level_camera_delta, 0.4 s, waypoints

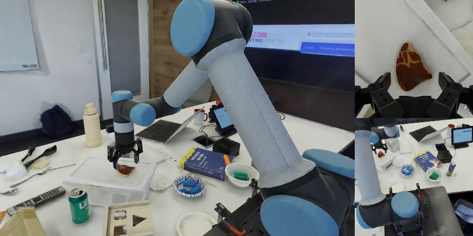R -193 514 815, 1 100 -2, 80 0 60, 79. Camera 667, 1 35 94, 100 -3 0

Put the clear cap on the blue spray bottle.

R547466493500511502501
